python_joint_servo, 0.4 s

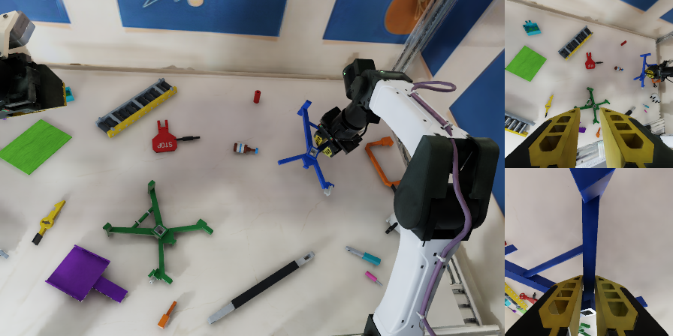R joints -1 123 104 -61 -10 53, 457 -292 65, 15 16 -97, -79 -57 -22, 13. L joints -6 93 113 -81 16 -12, 355 220 311, 44 -32 -84, -4 -94 34, 24. Camera -1 -2 699, 53 -14 -84, -8 -99 12
right.servo_j([-0.025, 2.153, 1.814, -1.065, -0.170, 0.933])
right.gripper.move(0.013)
left.servo_j([-0.108, 1.621, 1.975, -1.409, 0.277, -0.213])
left.gripper.move(0.024)

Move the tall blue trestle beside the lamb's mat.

right.servo_j([0.042, 1.937, 1.666, -0.881, -0.332, 1.057])
right.gripper.move(0.000)
left.servo_j([-0.099, 1.679, 2.039, -1.468, 0.495, -0.355])
